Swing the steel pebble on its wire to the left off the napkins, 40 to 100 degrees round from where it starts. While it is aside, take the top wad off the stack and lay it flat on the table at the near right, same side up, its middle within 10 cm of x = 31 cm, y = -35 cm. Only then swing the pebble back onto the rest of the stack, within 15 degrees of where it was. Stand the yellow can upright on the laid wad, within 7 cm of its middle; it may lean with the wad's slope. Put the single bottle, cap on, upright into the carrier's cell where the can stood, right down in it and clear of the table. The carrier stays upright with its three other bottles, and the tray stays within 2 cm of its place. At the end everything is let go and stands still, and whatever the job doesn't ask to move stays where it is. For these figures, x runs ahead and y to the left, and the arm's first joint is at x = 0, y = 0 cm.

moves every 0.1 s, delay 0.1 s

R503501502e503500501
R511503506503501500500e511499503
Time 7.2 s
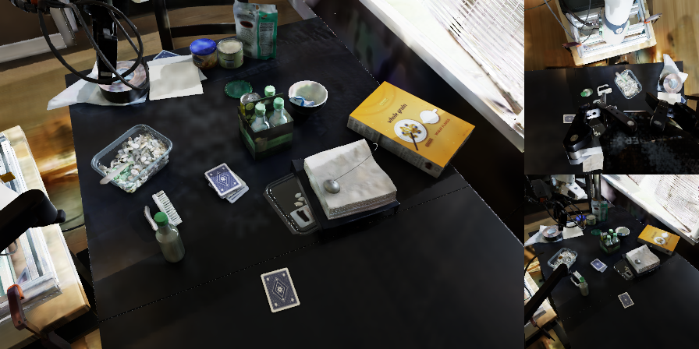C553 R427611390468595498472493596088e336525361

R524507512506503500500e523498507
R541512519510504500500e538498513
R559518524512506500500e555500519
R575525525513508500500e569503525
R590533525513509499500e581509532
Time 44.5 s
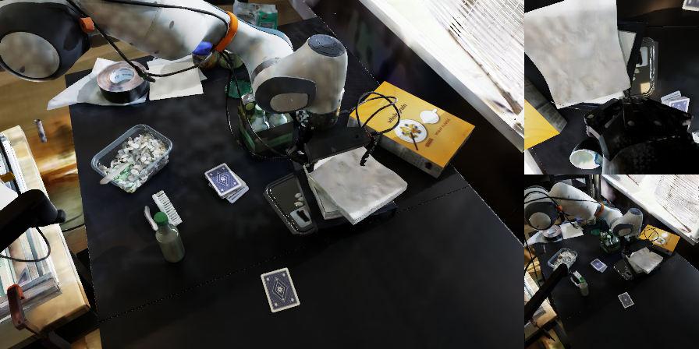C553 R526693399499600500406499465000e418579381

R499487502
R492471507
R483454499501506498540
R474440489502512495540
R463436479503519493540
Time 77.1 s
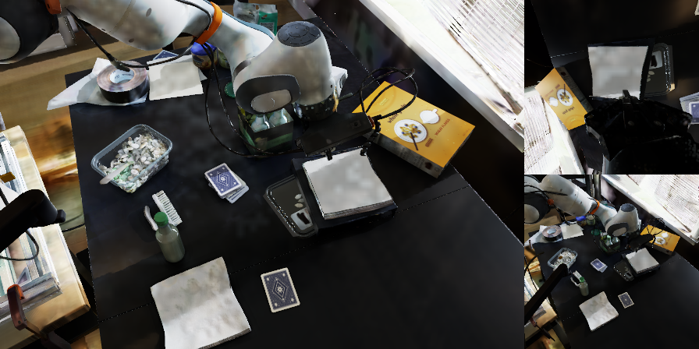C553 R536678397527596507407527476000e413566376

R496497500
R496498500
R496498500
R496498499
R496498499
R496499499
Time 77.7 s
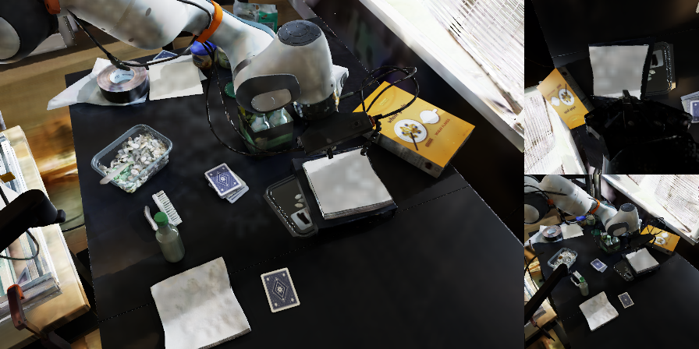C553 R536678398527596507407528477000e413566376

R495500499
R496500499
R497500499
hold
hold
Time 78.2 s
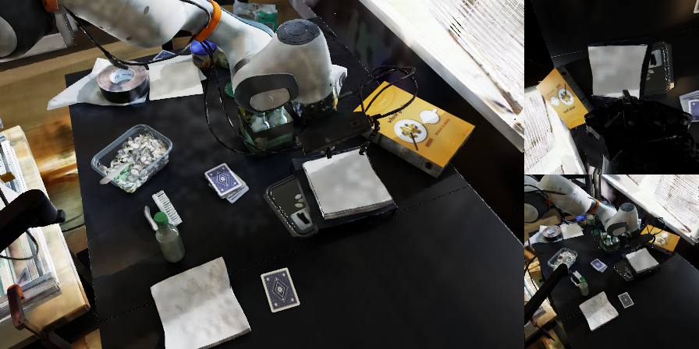C553 R535678398526596507407527477000e412566376

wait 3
R502512501
R503523503
R505535504
R509544506
R511541510
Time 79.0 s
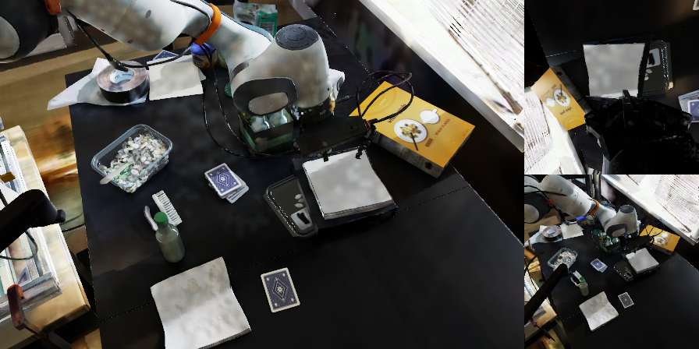C553 R533683398525597507406526477000e413567377

R512535514
R513523516
R512514517
R511507516
R510505515
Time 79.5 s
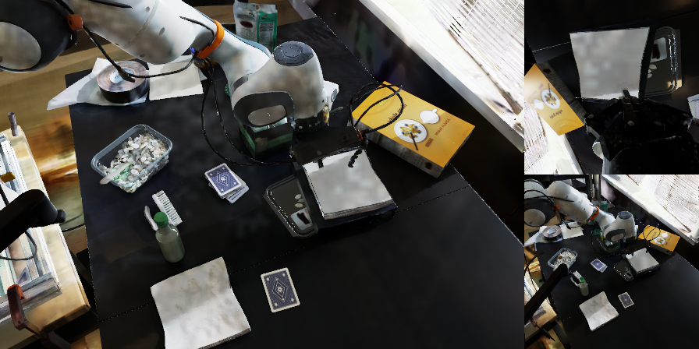C553 R532691403524597508406525477000e415572379

R509505514
R509505514
R509505512
R510505508
R510505504
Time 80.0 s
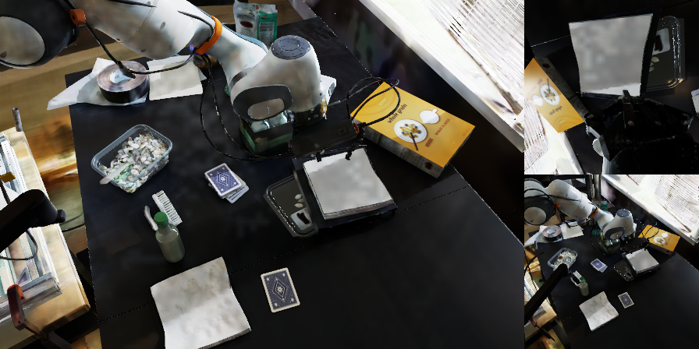C553 R532691407524597508406525477000e415572381

R511505502
R506495498
R501484494
R488477499499500499540
R475471506499500499540
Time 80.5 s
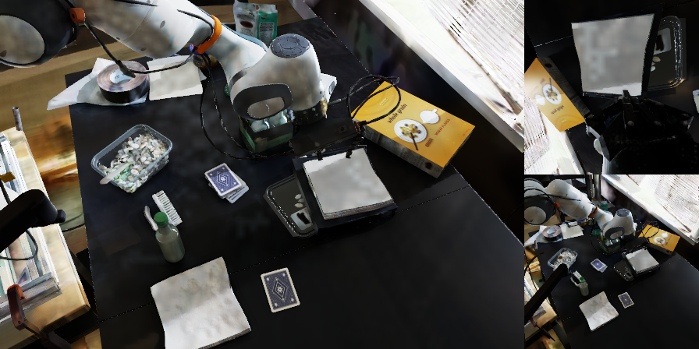C553 R533689407526596507406527478003e414570382

R465480517499501498540
R460491525499501498540
R465499521499500498533
R472509518499500499524
R480513512499500499516
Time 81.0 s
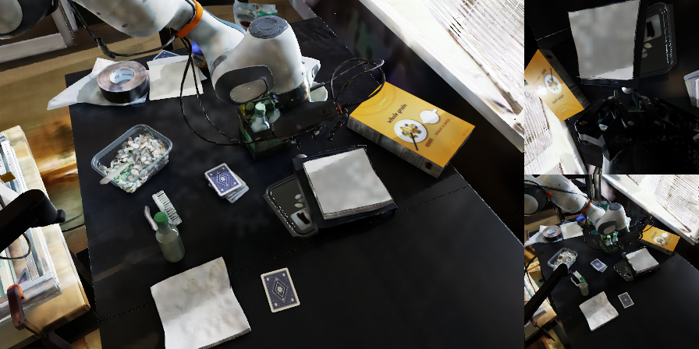C553 R524685415528596508407529479043e409563385

R486514510499500498507
R491511507
R495511506
R499511505
R501512505
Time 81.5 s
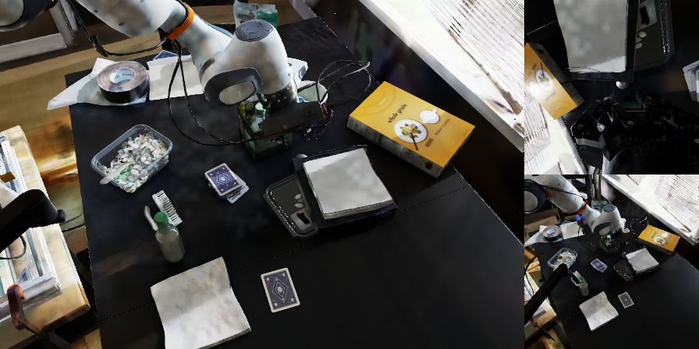C553 R519689419528596508406529480054e408563387

R503513505
R504514505
R504514506
R505513506
R506511506
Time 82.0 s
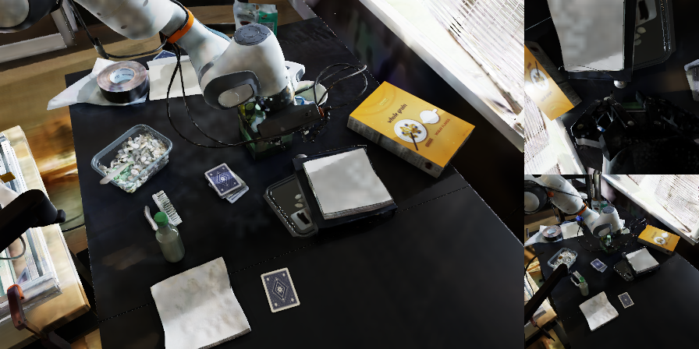C553 R517693420528596508406529480054e409564388

R507508505
R508506503
R509505503
R509504503
R508504503
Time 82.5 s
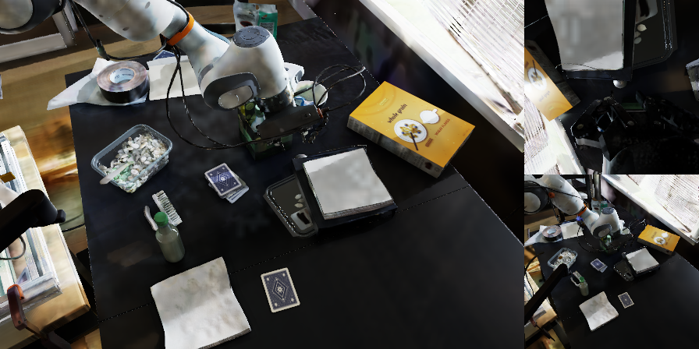C553 R517694421528596508407529480054e409565389

R505504502
R503503501
hold
hold
hold
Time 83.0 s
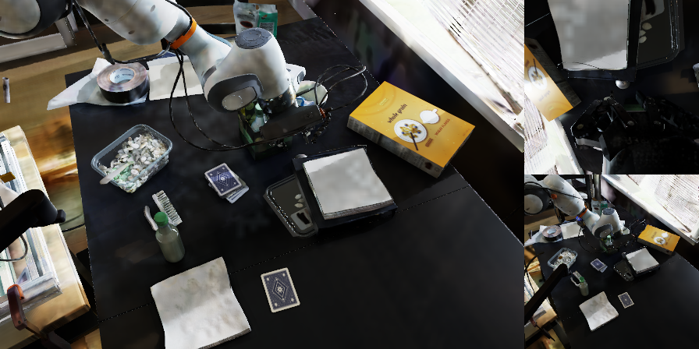C553 R519695421529595507407530479054e410567390

R499498499
R499498499
R498499500
R498499500
R498499500
R498499500
R498499500
R498499500
R498499500
R498499500
R498499500
R498499500
R498499499
R498499499
R498499499
R500508498499500501506
R501517498498499502506
R503524497497499503500
R506530497497499503500
R509526498498499502500
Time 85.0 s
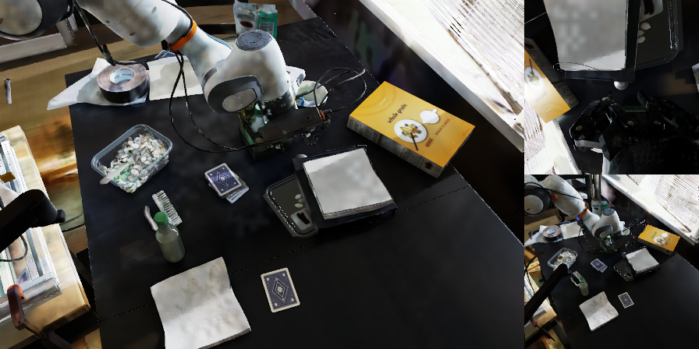C553 R518697421528596506407529478060e411568390

R512525500
R514523500
R514520500
R514519500
R513518500
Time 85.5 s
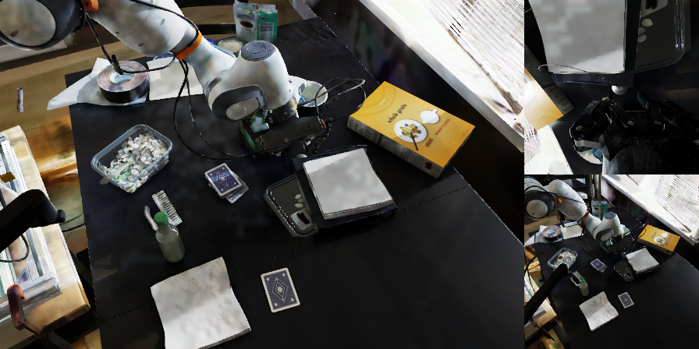C553 R519704420527596505406527478060e413573390

R512518500
R511515500
R512515499
R512515499
R512515499
